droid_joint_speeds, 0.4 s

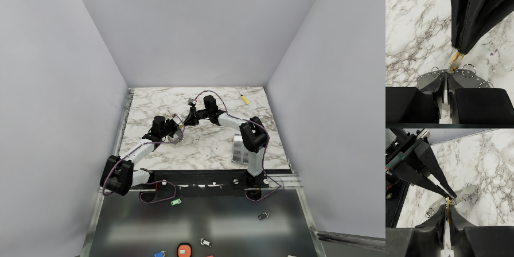R joints 34 114 77 14 -61 -6, 326 92 158, -12 97 -19, 96 7 -27, 3. L joints -22 70 33 8 20 18, 316 139 116, 65 -60 -47, -72 -68 -13, 2. Camera -169 50 952, 50 -1 -87, -1 -100 0

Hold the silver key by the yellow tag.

[-0.02, 0.09, 0.14, -0.15, -0.06, 0.22, 1.00, -0.08, -0.01, 0.05, -0.12, -0.08, 0.18, 1.00]
